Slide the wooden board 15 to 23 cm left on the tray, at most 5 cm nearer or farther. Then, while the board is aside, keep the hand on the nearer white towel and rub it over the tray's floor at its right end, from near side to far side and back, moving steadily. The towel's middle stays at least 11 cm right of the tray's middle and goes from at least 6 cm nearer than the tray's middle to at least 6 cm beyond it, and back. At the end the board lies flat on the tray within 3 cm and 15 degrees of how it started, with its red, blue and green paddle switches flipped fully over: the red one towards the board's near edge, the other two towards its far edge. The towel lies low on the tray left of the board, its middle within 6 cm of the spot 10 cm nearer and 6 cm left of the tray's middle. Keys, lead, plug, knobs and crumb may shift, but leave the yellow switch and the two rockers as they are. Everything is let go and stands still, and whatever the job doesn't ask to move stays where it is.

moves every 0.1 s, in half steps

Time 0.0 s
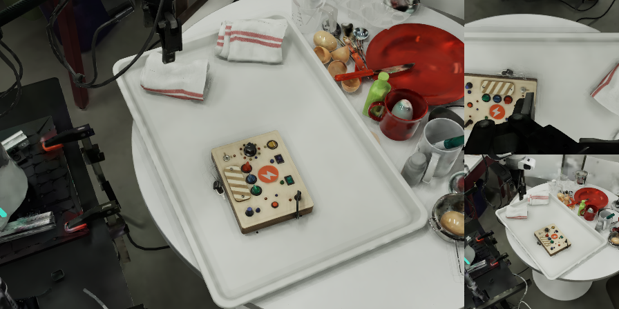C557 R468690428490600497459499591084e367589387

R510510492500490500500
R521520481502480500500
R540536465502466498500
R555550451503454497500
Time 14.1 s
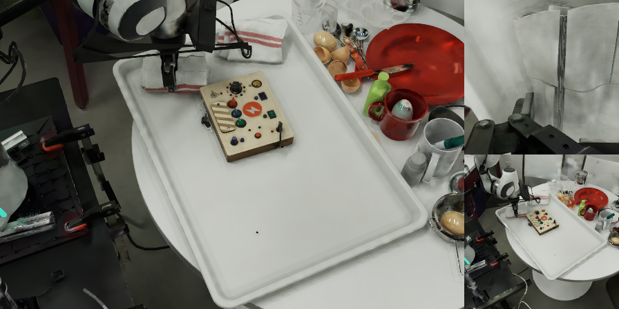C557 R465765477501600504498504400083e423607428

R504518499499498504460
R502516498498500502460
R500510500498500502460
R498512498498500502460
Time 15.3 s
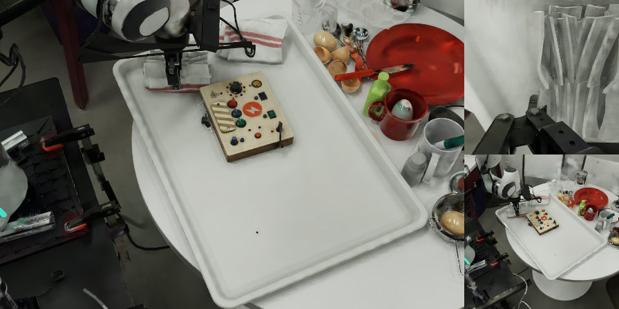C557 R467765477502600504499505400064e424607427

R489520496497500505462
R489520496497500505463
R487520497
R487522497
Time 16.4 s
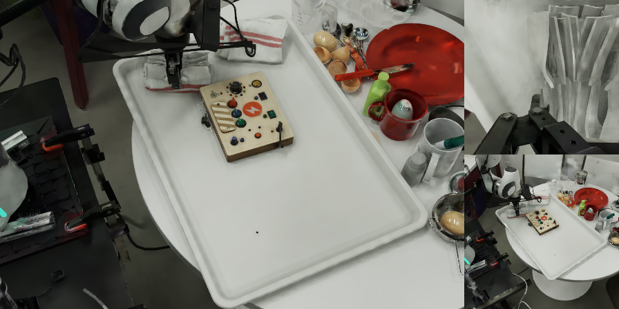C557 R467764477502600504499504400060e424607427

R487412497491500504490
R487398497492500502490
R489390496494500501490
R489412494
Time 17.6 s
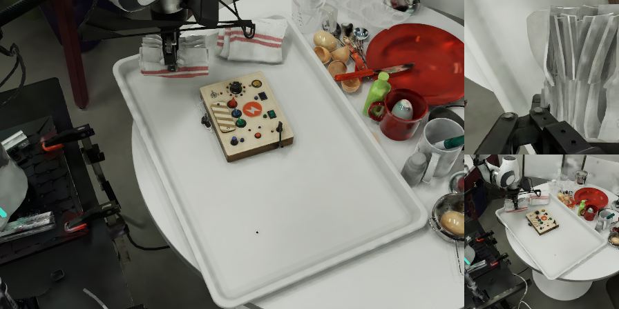C557 R466750477500600500500500400059e414599420

R496494499
hold
R500506502
R503506503
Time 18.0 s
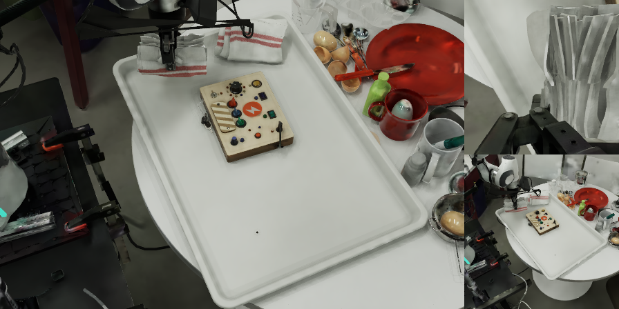C557 R465749476500600500499500400059e413598419

R503506503
R503506503
R503506505
R503506505
R503506503
R503504505
R506488501500506500490
R509472496500510498490
R520462469500516498490
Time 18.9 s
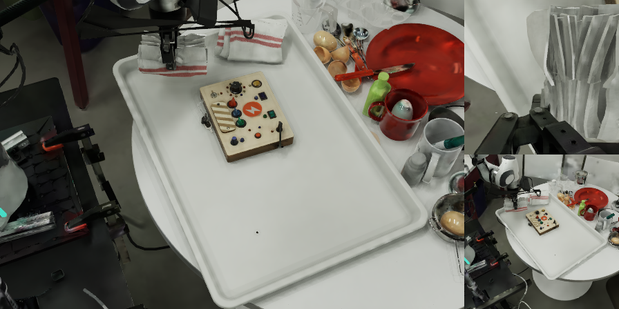C557 R466749477500600500497500400059e413598420

R528456441500522500490
R530458430500522500490
R533466413500524500490
R531476405498522498490
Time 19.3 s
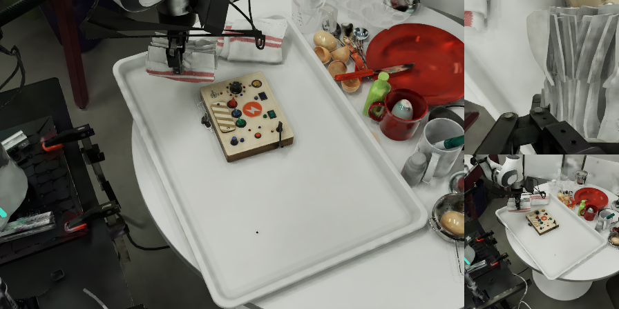C557 R472745469500600501484501401059e412596416

R530482400498524500490
R521484416498518500490
R521484416500520500490
R523484415500520500490
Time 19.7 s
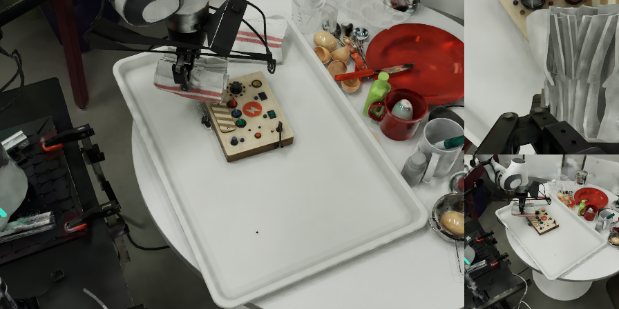C557 R477745457499600500472500404059e412595412

R527484408500524498490
R524484421500518498490
R524486419500520498490
R525486417502522498490
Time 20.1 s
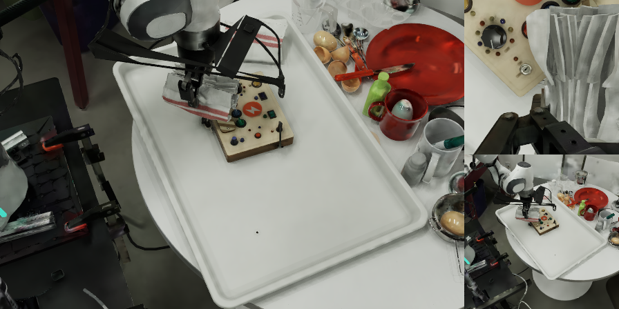C557 R482744446499600499462499408059e413595409

R530486410502524498490
R523486424502520498490
R524486421502520498490
R526486421502520498490
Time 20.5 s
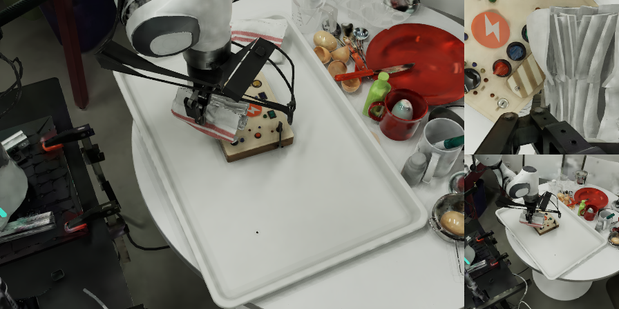C557 R487744434499600500450499413059e414595406

R533486413502522498490
R527486427502518498490
R531486426502518498490
R535486423502518498490
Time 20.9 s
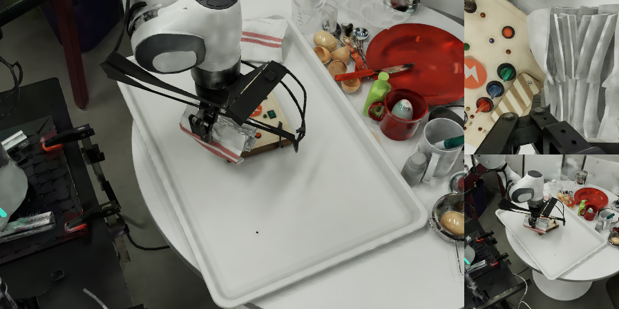C557 R491744423499600500440500420059e415595403

R539488416500522498490
R534490427500516500490
R535492425500518500490
R537496423500520502490
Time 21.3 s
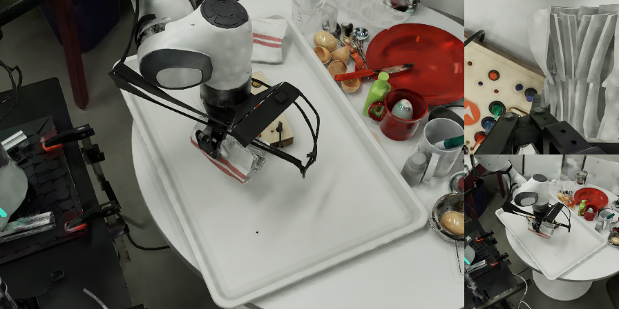C557 R497743412501600500432500427059e416595401

R541498416500522502490
R536500427500518502490
R537504425500518502490
R537508425500518502490
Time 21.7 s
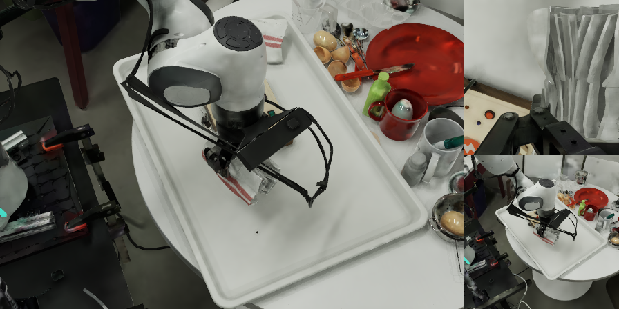C557 R502743401501600500423501436059e418596399

R541508416500522502490
R536508429500516502490
R534524429500518502490
R533540434500520502490
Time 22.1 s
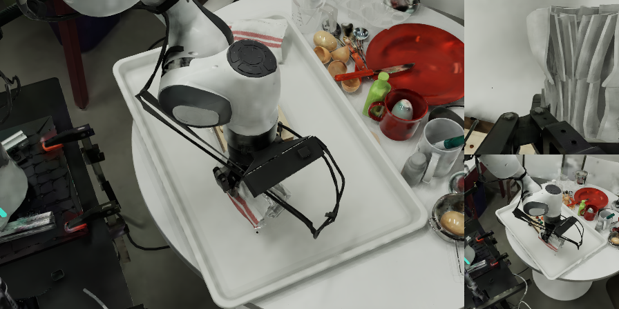C557 R507744391501600500416501445059e423599397

R533552434500520502490
R531568442498520502490
R527576455498520500490
R524574468498518498490
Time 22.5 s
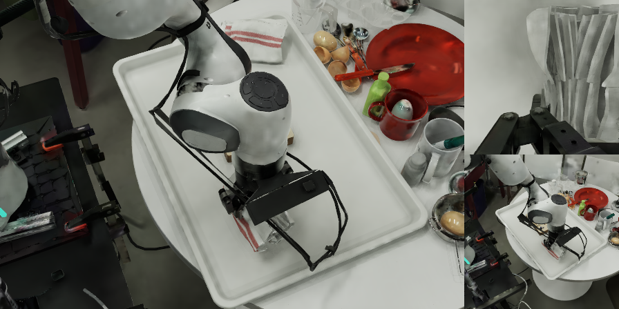C557 R509753383499600501411499455059e431604396

R520566479498516498490
R517554486498512498519
R517542492499510496519
R515532495499506496519
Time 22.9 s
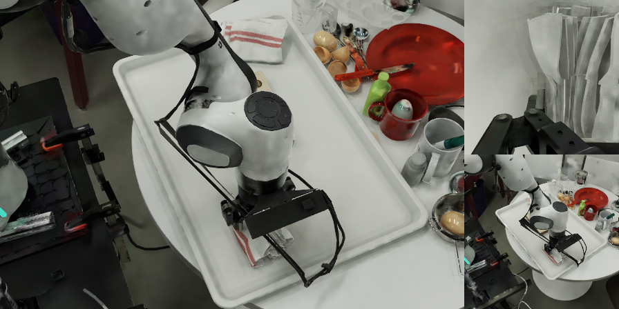C557 R510761382498600500408498461070e437609396

R513526495499506496512
R511520496
R509518496
R509520496
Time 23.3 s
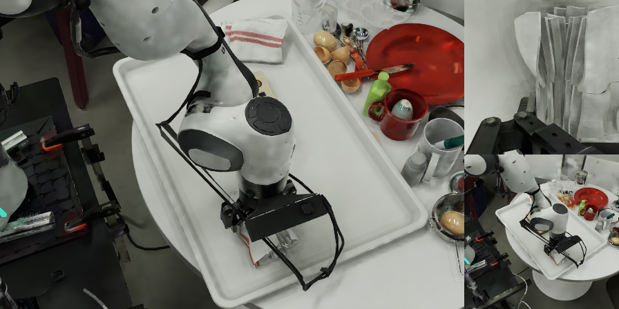C557 R510764382498600500407498462078e439611397

R509522496
R509520494
R509514494
R507508494
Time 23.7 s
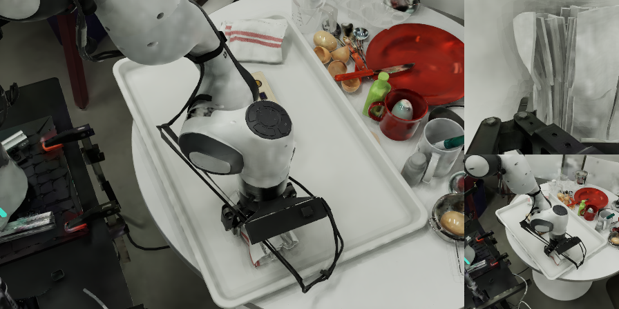C557 R510766382498600500407498463078e440612396

R507504494
R507502496
R507502496
R505502497
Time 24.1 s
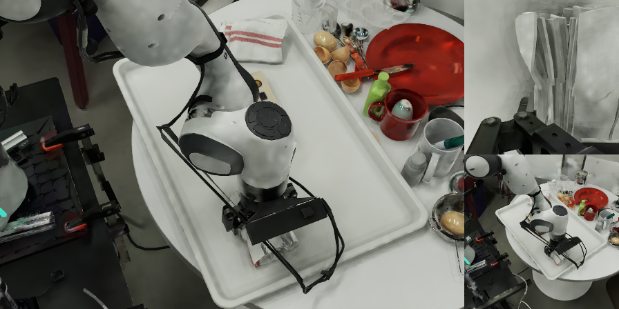C557 R511767382499600500407499463078e441612396

R503502497
hold
hold
hold
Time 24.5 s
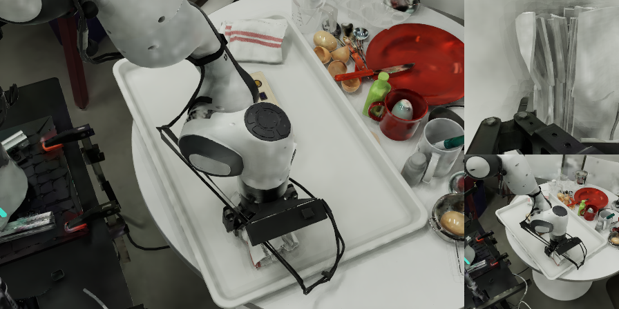C557 R511767381500600500407500463078e441613396

R516500507
R529500512
R554500525
R573502534
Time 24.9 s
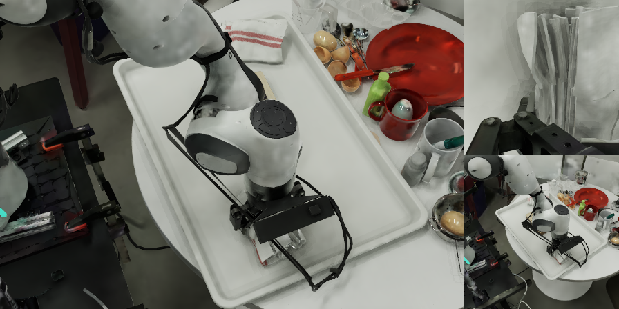C557 R516766383502600500407502463078e442614396

R560502530
R564504533
R569504534
R557504529497500507500
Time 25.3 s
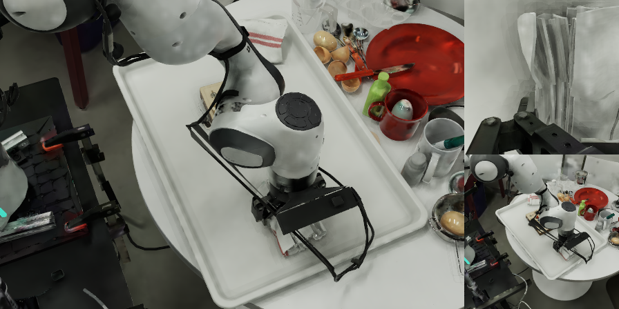C557 R527766388502600501407503463078e446618398

R564504531497500507500
R570504532497500507500
R557504527497500505500
R565504529495500505500
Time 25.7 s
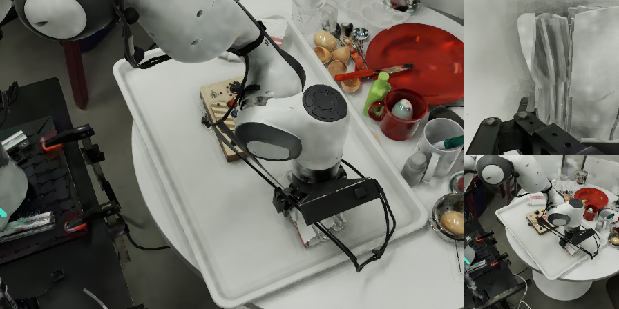C557 R535766392502600502407503463078e449622399

R570506532495500505500
R557504527495500507500
R565504529495498507500
R570504530495498505500
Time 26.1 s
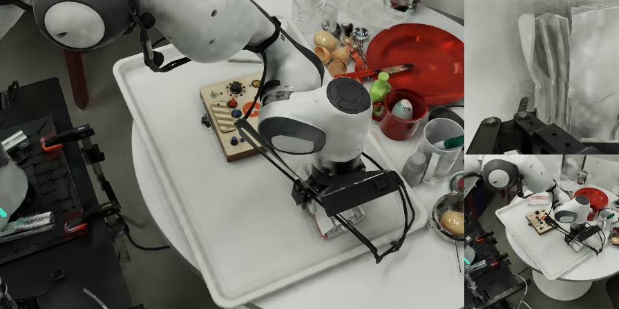C557 R545767396502600503407503463078e452628401

R558504524495500505500
R550504522493500506500
R539504518493500506500
R502494502493500506500
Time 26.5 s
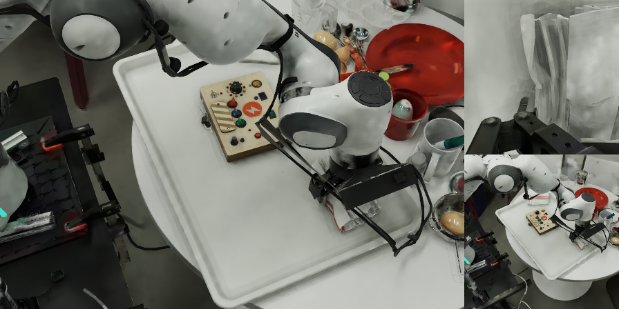C557 R554767400502600503407503463078e455634401

R468486486493500506500
R433484471493498506500
R407482458493498506500
R412480462495498505500
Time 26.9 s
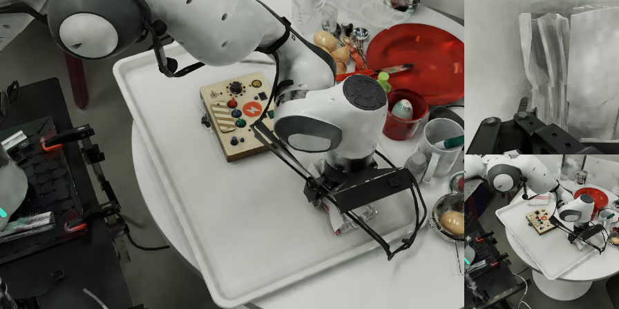C557 R549768398501600502407502464078e455632401

R403476459495498503500
R395474459497496503500
R409476468497496503500
R401476466497496503500
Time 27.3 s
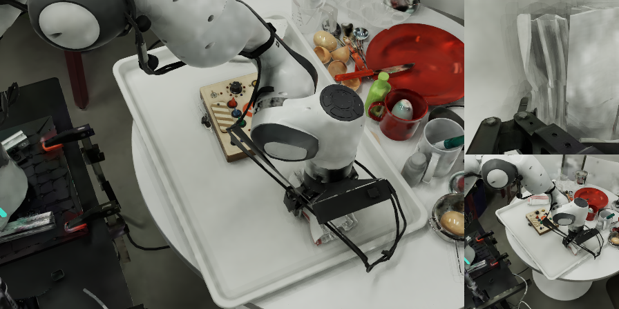C557 R539768392500600501406501465078e451626399

R397476467496496501500
R410476472496494501500
R402476470498494502500
R401476468498494502500
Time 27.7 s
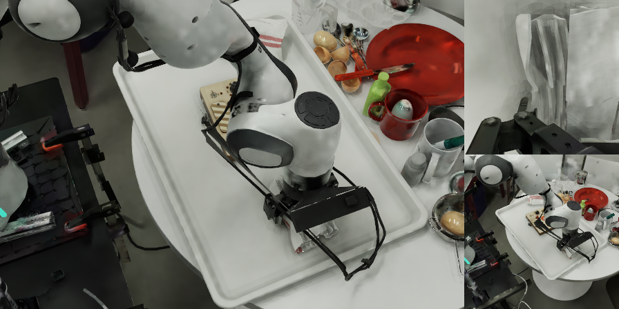C557 R529768388500600501406501465078e448621397

R412476472
R415478475
R422478480
R427478483
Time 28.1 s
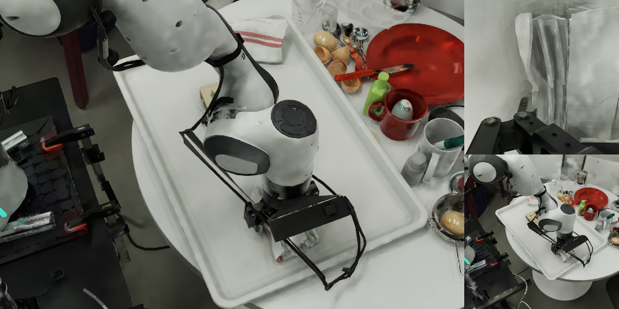C557 R520768383500600500407500464078e444616395

R434478486
R442478488
R451478490
R456480493
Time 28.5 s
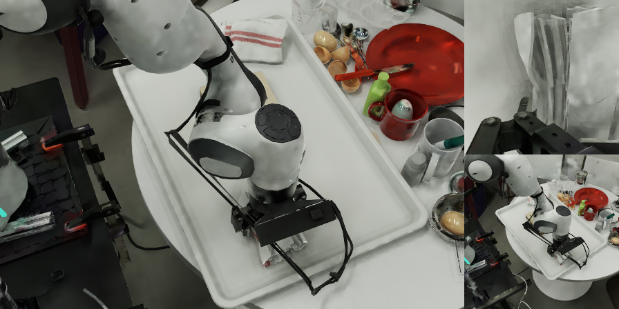C557 R515767381500600500407500464078e442614394

R460480494
R460482494
R461482492
R464482493
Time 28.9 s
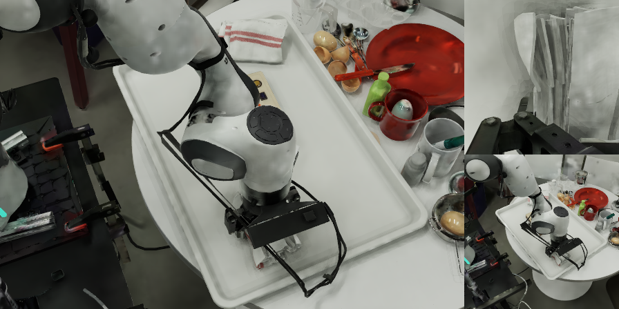C557 R512767380500600500407500464078e441613393

R471482496
R475482499
R480482500
R480482500
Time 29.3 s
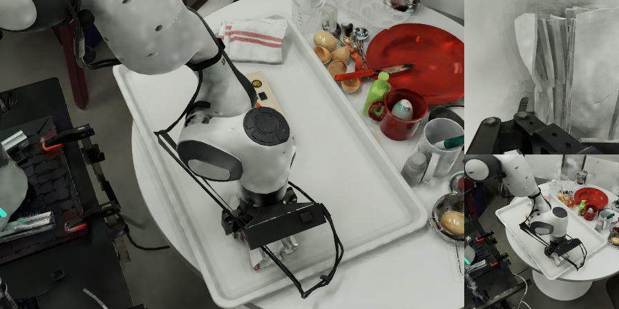C557 R511767380500600500407500464078e440612393

R482482500
R484484499
R488488501
R494492499
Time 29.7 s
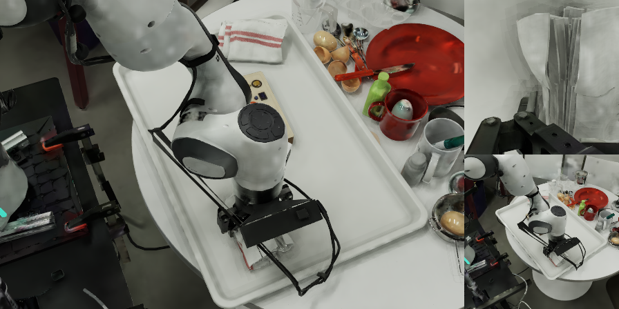C557 R509765380500600500407500463078e439610393

hold
hold
R502504500
R502504500
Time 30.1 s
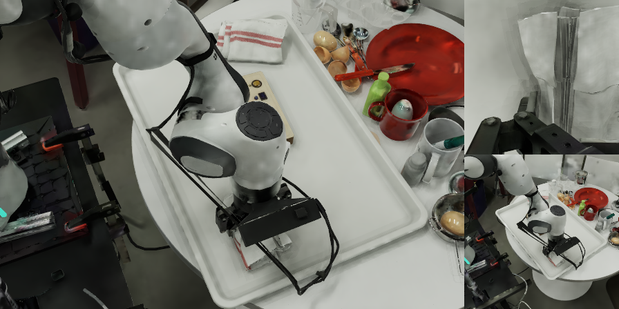C557 R508764380500600500407500462078e438610393

R502504500
R502504500
R502504500
R502504500
R502504500
R502504500
R502504500500502500460
R502504500500502500460
R504504499500500500460
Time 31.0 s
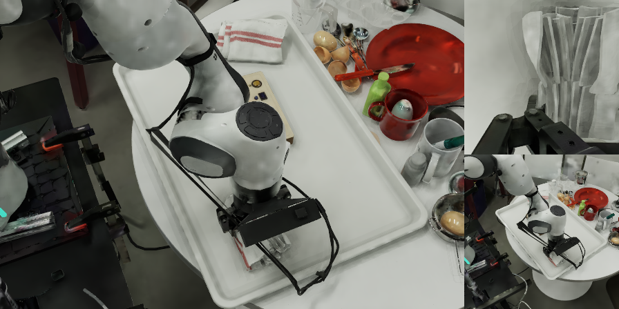C557 R508764380500600500407500462066e438610393

R504504501500500500460
R502506502500500500466
R502506500500500500467
R502506500500500500467
R502506500
R502506500
R502506500
R502506500
R500506500
R500506500
R500488500500502500490
R500472500
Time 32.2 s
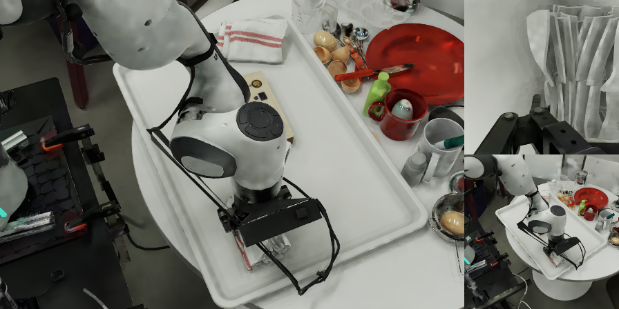C557 R509764380500600500407500462059e438609393

R500428500500506500490
R498386500500510500490
R486360513500510502490
R473346528500512502490
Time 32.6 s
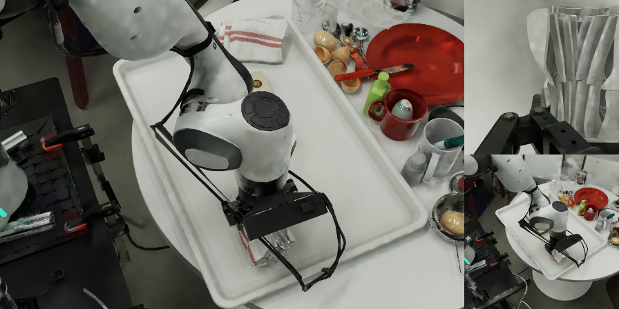C557 R511758380501600500406501465059e435607392

R450374554500510502490
R428408575500510502490
R419440581500508502490
R414460584498510502490
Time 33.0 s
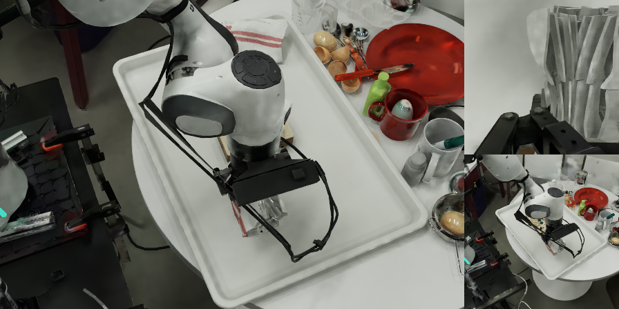C557 R507745388501600500405501469059e424599395

R417468581498510502490
R419470583500510500490
R438470562500508498490
R440470562501508496490
